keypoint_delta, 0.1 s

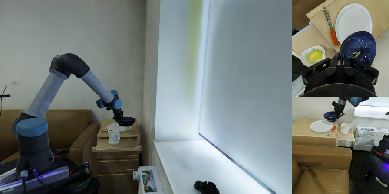R -234 398 1280, 15 95 26, 47 -30 83, 11. Camera 527, 0 13 99, 100 -1 0

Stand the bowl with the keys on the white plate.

R453523582497496516479503500
